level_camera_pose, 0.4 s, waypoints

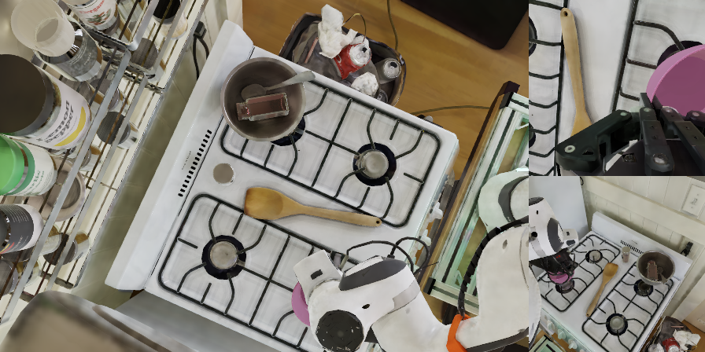R 138 1227 -130, 6 99 14, -25 15 -96, 3. Camera 1360, 1 100 6, 100 -1 0
R534807217506599514475515404003

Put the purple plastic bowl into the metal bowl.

R536805217509599513477515404000
